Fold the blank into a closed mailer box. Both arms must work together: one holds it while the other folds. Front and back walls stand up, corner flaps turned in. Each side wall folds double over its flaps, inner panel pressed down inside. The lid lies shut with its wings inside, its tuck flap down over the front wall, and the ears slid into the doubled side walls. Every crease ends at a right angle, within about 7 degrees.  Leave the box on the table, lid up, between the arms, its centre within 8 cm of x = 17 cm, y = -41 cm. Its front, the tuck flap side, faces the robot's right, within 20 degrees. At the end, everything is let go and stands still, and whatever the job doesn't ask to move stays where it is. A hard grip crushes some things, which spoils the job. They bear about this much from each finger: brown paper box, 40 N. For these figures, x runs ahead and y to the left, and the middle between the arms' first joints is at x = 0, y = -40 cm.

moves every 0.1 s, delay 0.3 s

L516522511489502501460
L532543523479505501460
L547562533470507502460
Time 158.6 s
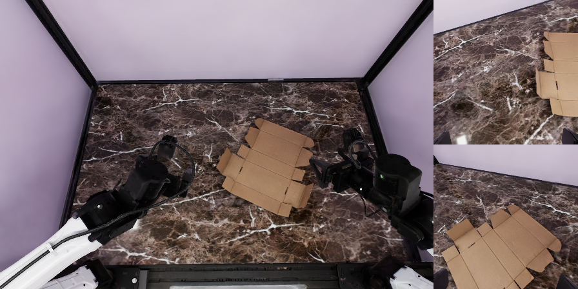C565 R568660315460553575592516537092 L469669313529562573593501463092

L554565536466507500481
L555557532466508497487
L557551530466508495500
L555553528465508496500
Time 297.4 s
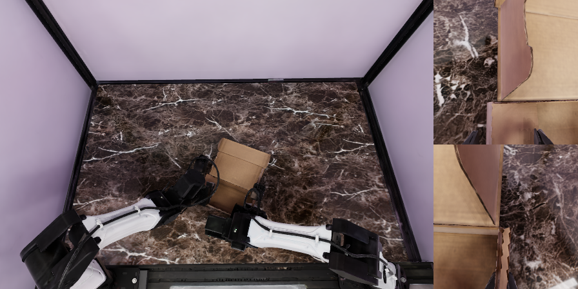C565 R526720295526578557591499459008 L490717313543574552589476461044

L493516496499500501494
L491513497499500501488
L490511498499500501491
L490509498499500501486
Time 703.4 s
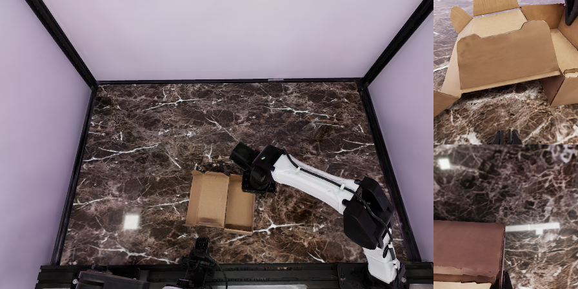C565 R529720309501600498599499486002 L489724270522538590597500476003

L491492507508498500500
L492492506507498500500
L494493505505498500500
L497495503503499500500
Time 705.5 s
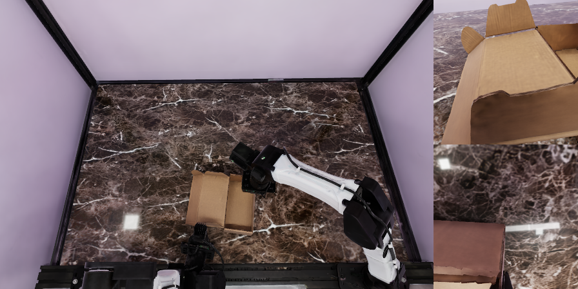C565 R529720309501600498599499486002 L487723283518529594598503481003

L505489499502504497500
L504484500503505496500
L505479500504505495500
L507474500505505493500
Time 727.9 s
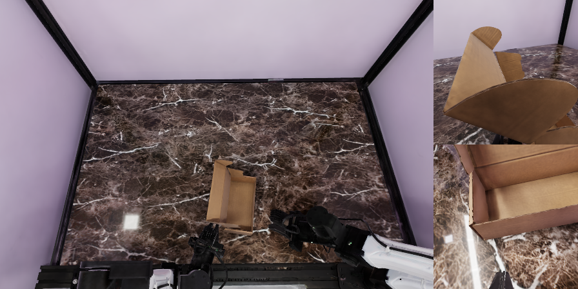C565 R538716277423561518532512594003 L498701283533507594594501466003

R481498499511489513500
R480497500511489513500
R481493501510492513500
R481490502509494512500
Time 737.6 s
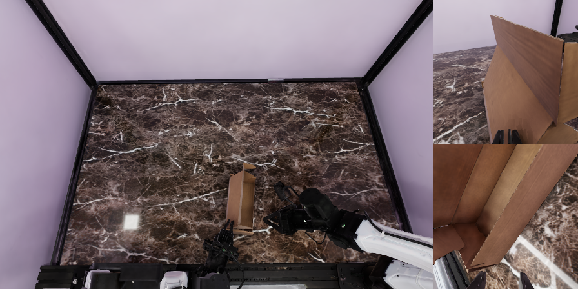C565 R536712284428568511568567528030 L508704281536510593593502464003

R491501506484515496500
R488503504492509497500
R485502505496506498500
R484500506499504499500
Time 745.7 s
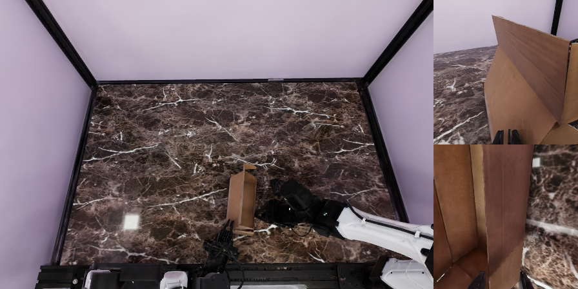C565 R531714287436576507575565488030 L508704281536510593593502464003

R525492507499498500476
R530495509499498499485
R532497509498498499500
R522500502498497498500
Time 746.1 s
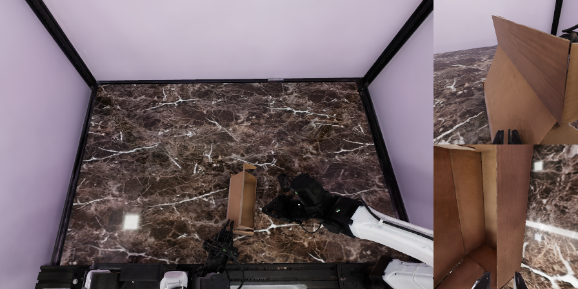C565 R537708290434575509574567488003 L508704281536510593593502464003

R511502496498496499500
R502504492498496499500
R498503493498496500500
R498503495
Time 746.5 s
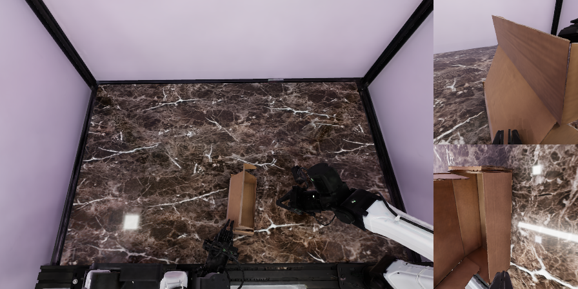C565 R546707294435575510574566487002 L508704281536510593593502464003

R499503496
R499503497
R499503498
R499503498
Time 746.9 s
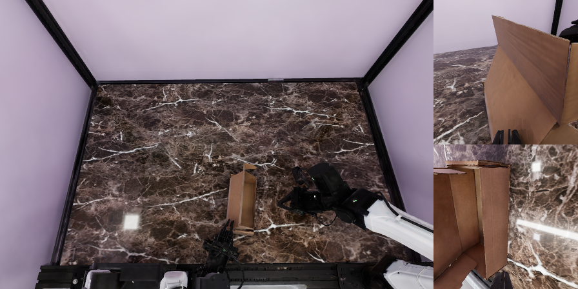C565 R546707293434575508574566488002 L508704281536510593593502464003

R499503499
R500503499
R500503500
hold
hold
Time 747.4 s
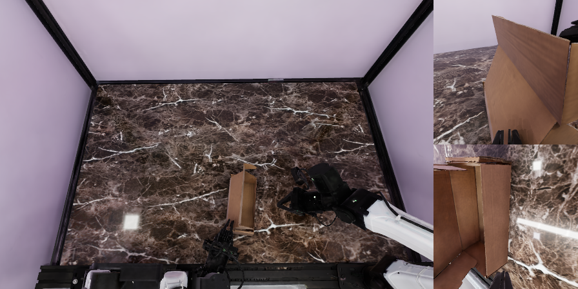C565 R545707293434575507574566488002 L508704281536510593593502464003

hold
hold
hold
L502501501499501501500
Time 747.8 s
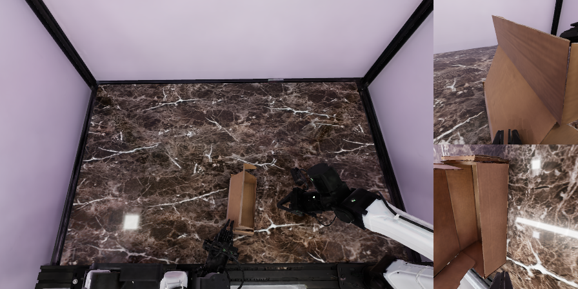C565 R545707293434575507574566488002 L508704281536510593593502464003

L503502501497503501500
L504503501496504502500
L505503501495505502500
L506505501494506503500
L506508500494507504500
L507509500493507504500
L507510500493507504500
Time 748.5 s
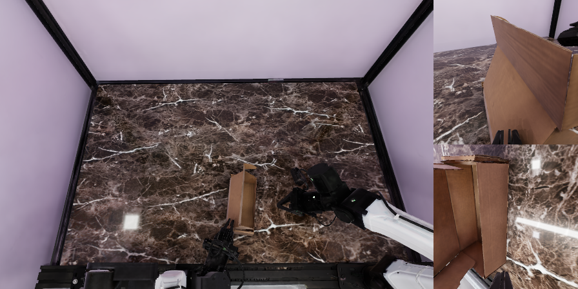C565 R545707293434575507574566488002 L509703281538513592592501462003

L507509499493508504500
L508509499492509504500
L508508498492510504500
L508508498491511505500
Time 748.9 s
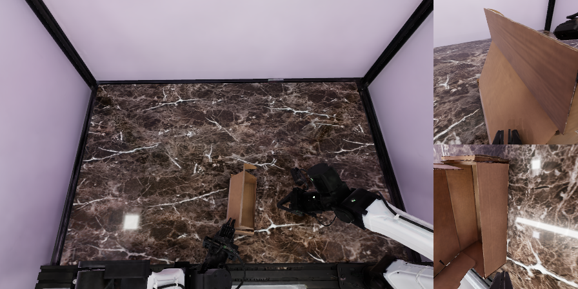C565 R545707293434575507574566488002 L509705282541518589591502458003

L508509498491511505500
L507510498491511506500
L507511497491511506500
L507512497490511506500
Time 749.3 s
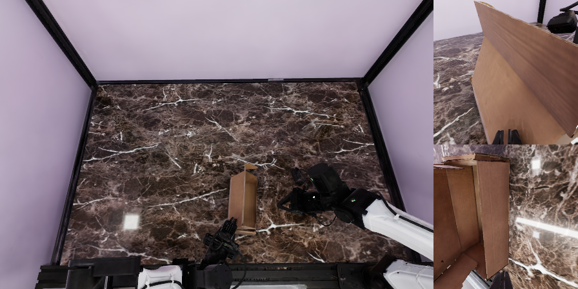C565 R545707293434575507574566488002 L511705282547525585587502451003

L508511496490511506500
L508510497490511506500
L509509497491512506500
L511506497491512506500
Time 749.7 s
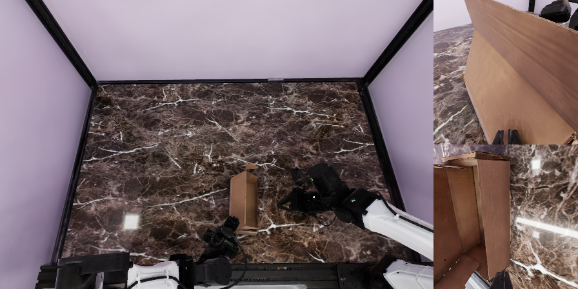C565 R545707293434575507574566488002 L512706282552533579583502445003

L512504497491512506500
L513502496491512506500
L515501496492513506500
L514501496492513506500
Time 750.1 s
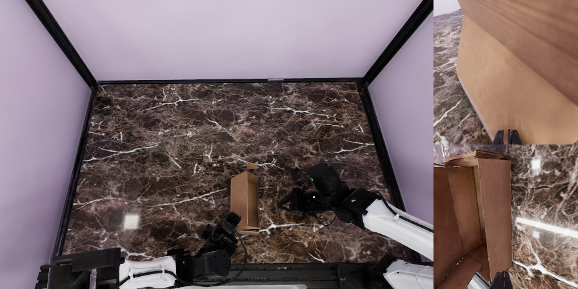C565 R545707293434575507574566488002 L512709283555542572579503438003

L514502496493513506500
L513501496493513506500
L513500496494514506500
L513499496494514506500
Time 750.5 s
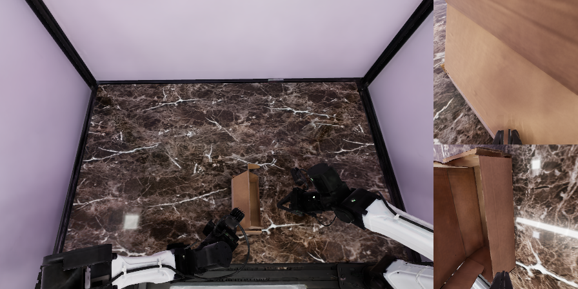C565 R545707293434575507574566488002 L513711283558550564574502432003

L513498496494514506500
L514498495494513506500
L513498495494513505500
L513498495494513505500
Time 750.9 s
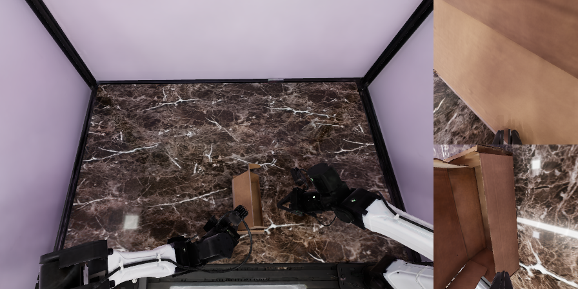C565 R545707293434575507574566488002 L514712283560558556567502426003

L512500496494515506500
L513501497494517508500
L514502496494518508500
L514505496494519509500
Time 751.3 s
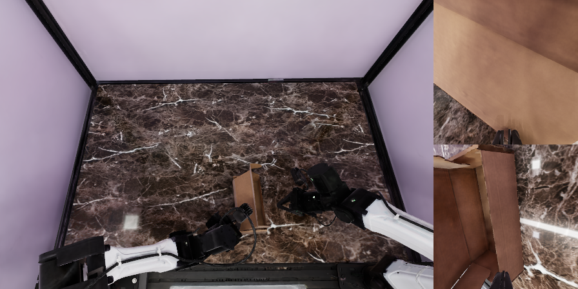C565 R545707293434575507574566488002 L516713283561564547561501421003

L514511494493519511500
L513516493493520512500
L509517492494516510500
L505515491495512507500
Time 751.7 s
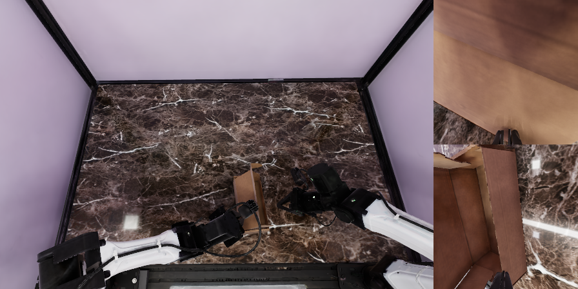C565 R545707293434575507574566488002 L518711284562569537551501414003

L503513492496508505500
L504509494497506503500
L505508496498505502500
L506506497498504502500
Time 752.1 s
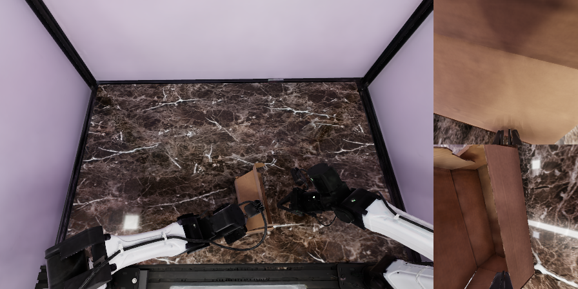C565 R545707293434575507574566488002 L519713283560574529542501409003

L506505498498503501500
L504502499
hold
hold
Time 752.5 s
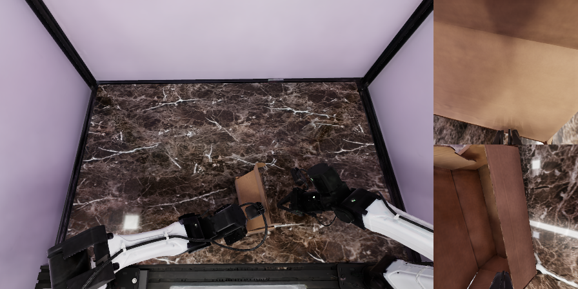C565 R545707293434575507574566488002 L520715282560576526539500408003

hold
hold
R504500503500497500500 L495496499
R507499506500494500500 L490493499
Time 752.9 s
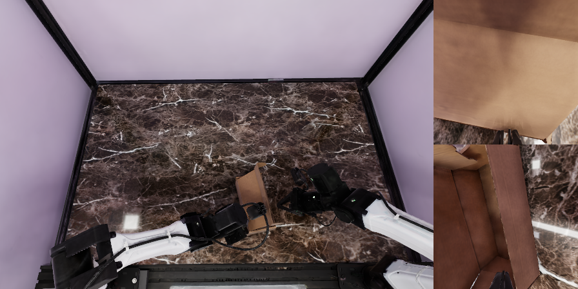C565 R545707293434575507574566488002 L520715282560576524538499408003

R510499508500491500500 L485490498
R512498509500489499500 L481486497
R511498506500487499500 L484479500502499496500
R512499503499485499500 L488475505504499493500
R512500501499485499500 L493474509505499490500
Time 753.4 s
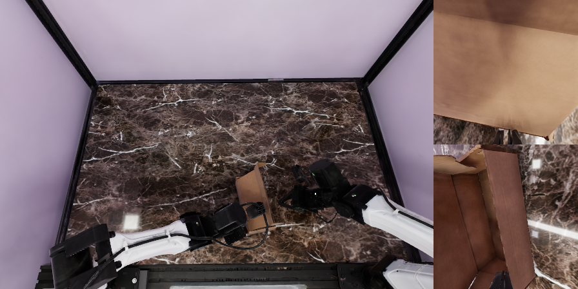C565 R548707296434575505574566491002 L519714282559577525539499408003

R513500500498485500500 L495474512505498489500
R513500499498485500500 L503471514506498487500
R513499499498485500500 L510468516506498486500
R513499499498485500500 L515466517507498486500
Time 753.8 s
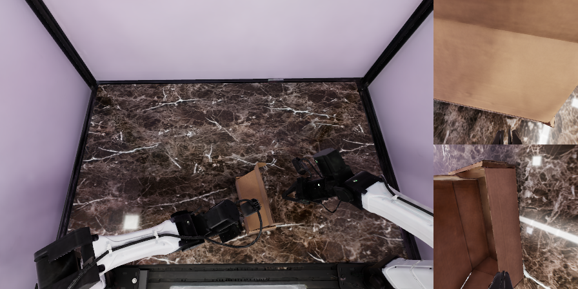C565 R551707300434575499575566500002 L516709285562573527540500409003

R512498498497485500500 L517465519507497486500
R509498495497488500500 L521469517506498487500
R505498491496491501500 L524475516506498489500
R503498488496494501500 L525485514504499491500
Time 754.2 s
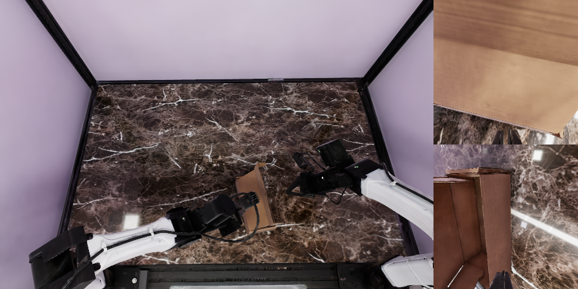C565 R555707304435576493575565509002 L518705289567567531543500410003

R501498489496496501500 L523495512503499494500
R501498491496498501500 L516496508502499495500
R501498493497498501500 L511492506503499495500
R501498494497499500500 L507488504503499495500
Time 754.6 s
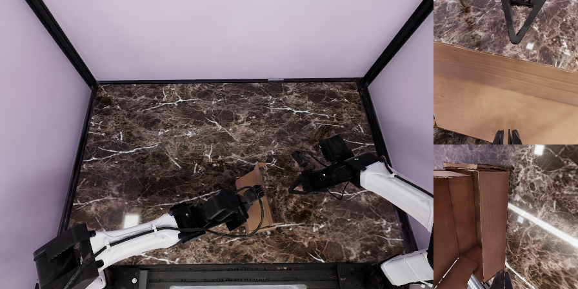C565 R556708304436576489575565513002 L524701293571562534543500410003

R501498496 L507487504503499495500
R500499498 L506488504503499495500
L506488503502499495500
L505490503502499496500
